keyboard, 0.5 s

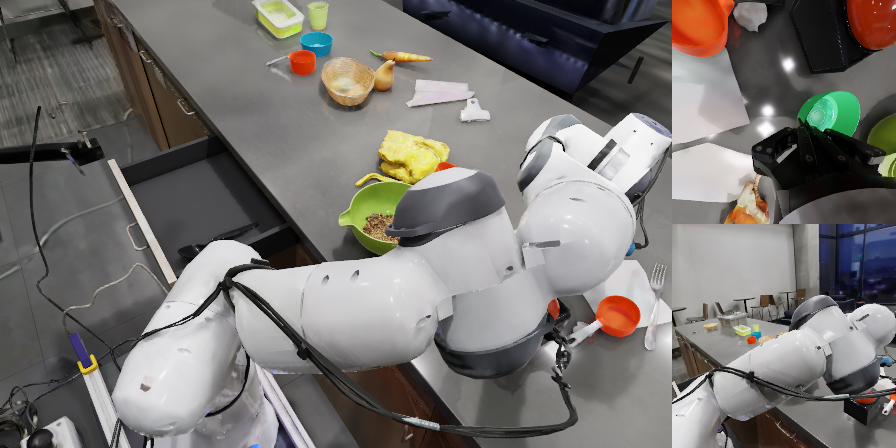R 401 753 623, -28 96 1, -96 -28 3, 4. Camera 787, 0 72 69, 100 0 0

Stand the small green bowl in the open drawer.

> a17 r88 w6 x4
